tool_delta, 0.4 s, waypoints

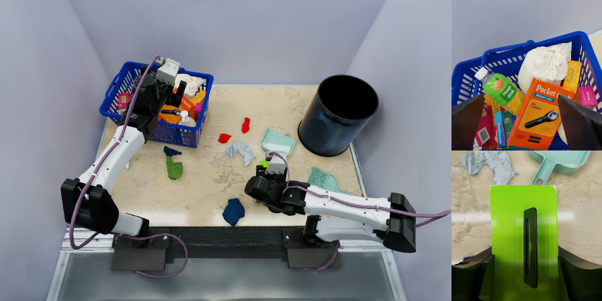R 152 836 346, 1 57 82, 100 0 -1, 48. L -203 652 619, 14 22 97, 92 33 -21, 89. Camera 978, 1 88 48, 100 -1 0

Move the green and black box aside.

R511509492500499497456 L500500500
